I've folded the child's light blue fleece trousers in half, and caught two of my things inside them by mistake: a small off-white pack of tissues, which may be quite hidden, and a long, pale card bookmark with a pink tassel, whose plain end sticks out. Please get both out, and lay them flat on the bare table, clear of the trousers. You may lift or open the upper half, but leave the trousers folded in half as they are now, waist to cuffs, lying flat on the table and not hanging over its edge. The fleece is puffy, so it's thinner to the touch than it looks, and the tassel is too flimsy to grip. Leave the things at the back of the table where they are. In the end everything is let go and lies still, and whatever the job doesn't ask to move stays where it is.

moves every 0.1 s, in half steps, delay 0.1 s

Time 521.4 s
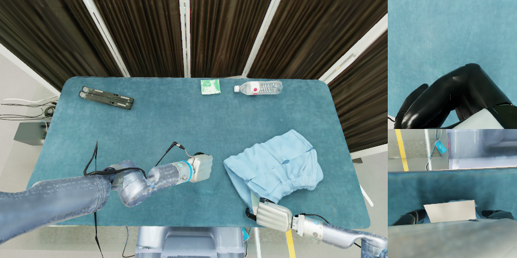C569 R566683236502600500400502507084e604581210 L496656274455587519589546499064e444543244

R504500505500512500490 L521506496499508506500
R502500504500508500490 L513504498500506504500
R500500507500518500490 L505502499
R497502512500528500490
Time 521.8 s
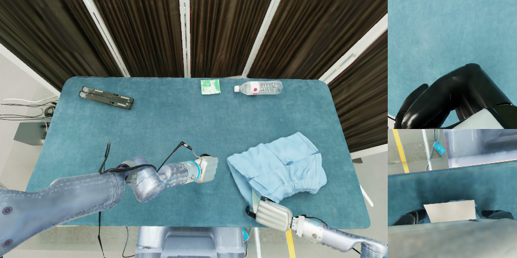C569 R566683237502600500401502515084e605580208 L499658273452585520586550495064e448544244

R499502509499524502490
R499500509499524502490
R499500513500530500490
R498502511498526499490
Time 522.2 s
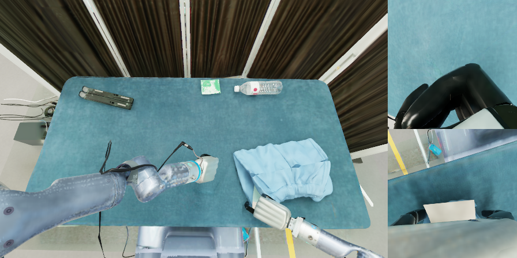C569 R565683239502600500405502532084e607579205 L499658273452585520586550494064e448544244

R500502504497512501490
hold
hold
hold
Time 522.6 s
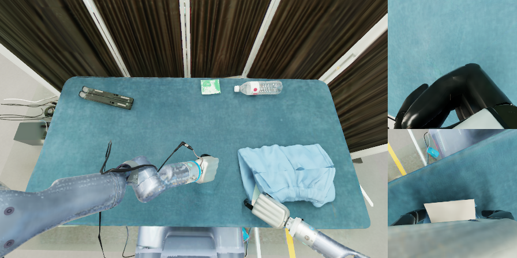C569 R565683240502600499408502539084e608578203 L499658273452585520586550494064e448544244

hold
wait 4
R491498499500496500490
R484498500500490500490
R469498500502480501490
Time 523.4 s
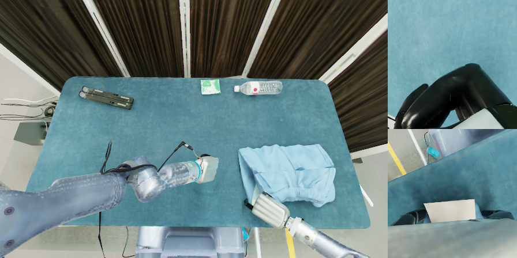C569 R565683240502600499408502538083e607578204 L499658273452585521586550494064e448544244

R461498502502474501490
R452498502502468501490
R452498502500462500490
R451498501500460500490
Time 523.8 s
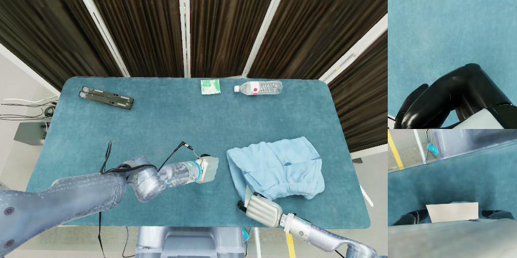C569 R558683240502600499402502520082e604579210 L499658273452585521586550494064e448544244

R448498501502460501490
R444498499502460501490
R444498499502460501490
R444498499502460501490
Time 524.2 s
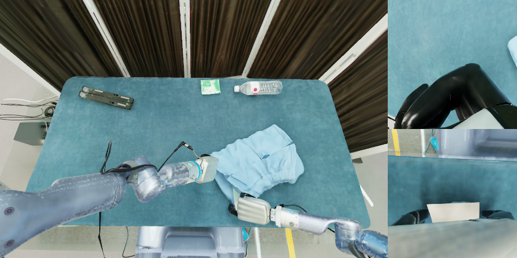C569 R548683240502600500400502494082e597579220 L499658273452585521586550494063e448544244

R446498500500460500490
R446498500500460500490
R446498500502460501490
R445498498502458501490
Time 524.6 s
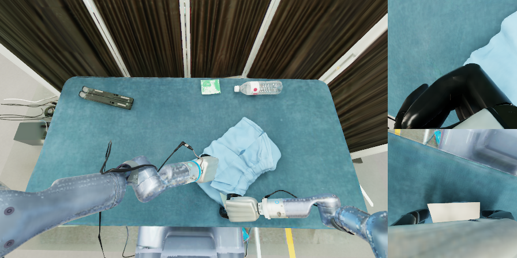C569 R538683241502600501406503467082e588580229 L499658273452585521586550494063e448544244

R445498498501458503490
R447498499501460503490
R447498499500460500490
R450498498500462500490
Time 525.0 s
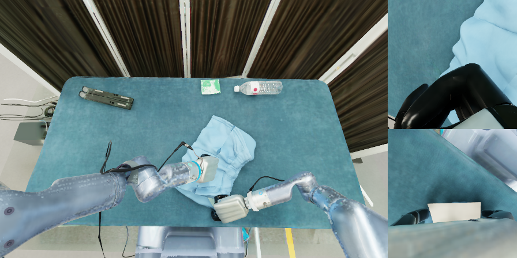C569 R528683241502600501418502443082e576584234 L499658273452585521586550494063e448544244

R457498498501464503490
R474500496501476503490
R479500497500484500490
R479500497500488500490
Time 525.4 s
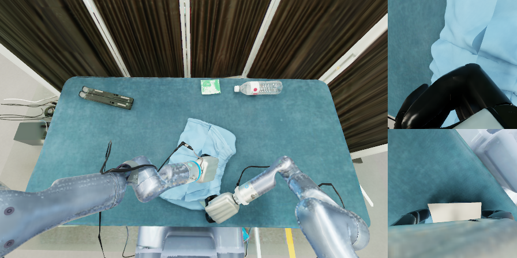C569 R521683241501600502431502428082e566589236 L499658273452585521586550494063e448544244

R478498498501490503490
R488498497499494502514
R492498498500496500512
R495498497500496500510
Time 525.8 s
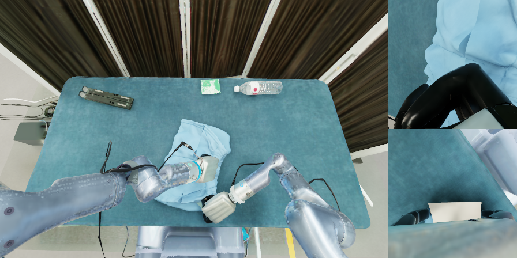C569 R519683241501600502434502424082e562592236 L499658273452585521586550494063e448544244

hold
R503494499503494499500
R505490496504490498500
R508488498505490496500
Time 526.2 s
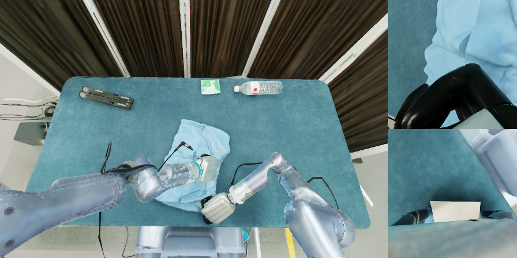C569 R518682240501600503437503422082e562590237 L499658273452585521586550494063e448544244

R507488500505488496500
R504492500502492497500
hold
hold
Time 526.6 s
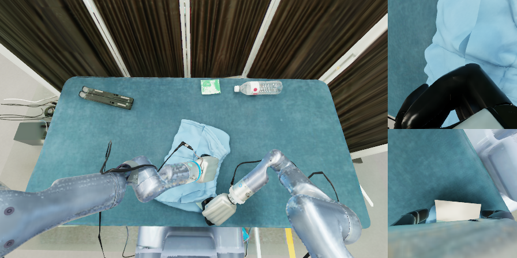C569 R519680240503600505442506419082e561586239 L499658273452585521586550494063e448544244

hold
R507500492500508500495
R510500487500518500495
R507500492500516500485
R503500499500508500486
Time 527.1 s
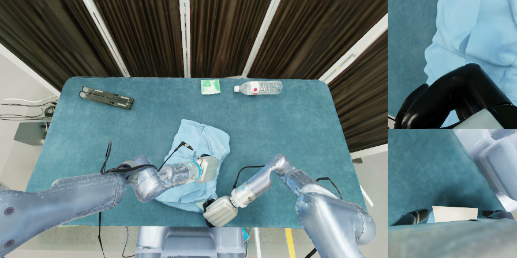C569 R521681238504600504437506423079e564583240 L499658273452585521586550494063e448544244

R498500503502502501481
R499500502502500501488
hold
hold
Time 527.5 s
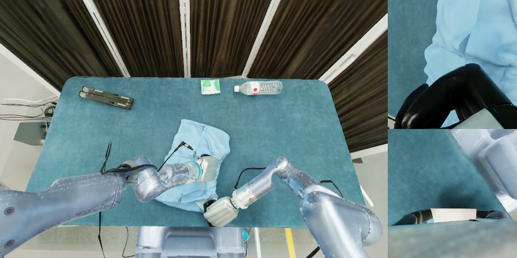C569 R521681238504600505436506424062e565582240 L499658273452585521586550494063e448544244

hold
hold
R500500500500502500470
R500500500500502500470
R511500493500500500464
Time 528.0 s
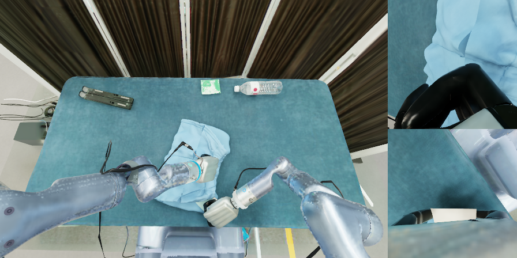C569 R521681238504600505435506424061e565581240 L499658273452585521586550494063e448544244

R519500488500500500464
R520500486498500499464
R519500488
R516500489
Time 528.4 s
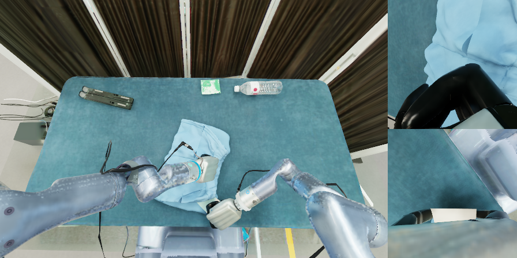C569 R523680236504600505435506424061e567581239 L499658273452585521586550494063e448544244

R516500489
R514500488
R516500489
R513500489
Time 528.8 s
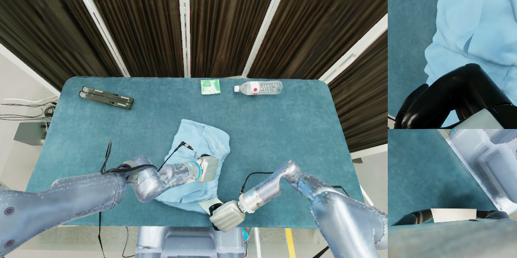C569 R526680235503600505435506424061e569580239 L499658273452585521586550494063e448544244

R509500493
R505502496
R504502498
hold
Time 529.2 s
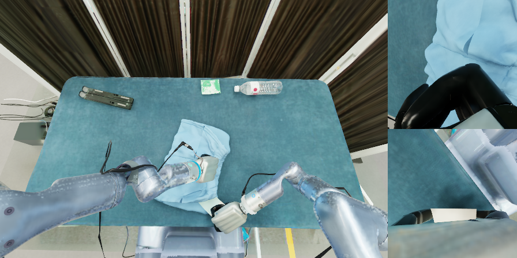C569 R527680234504600505435506424061e570580239 L499658273452585521586550494063e448544244

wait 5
R524500491
R550500486
R572498485
R575498491500504500490
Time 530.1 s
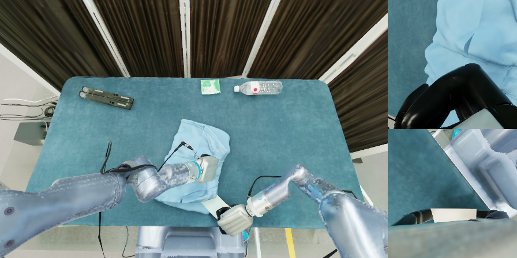C569 R534680232503600504435506424061e573580237 L499657273452585521586550494063e448544244

R546500497
R545500499500504500490
R558498500502504501490
R550500498
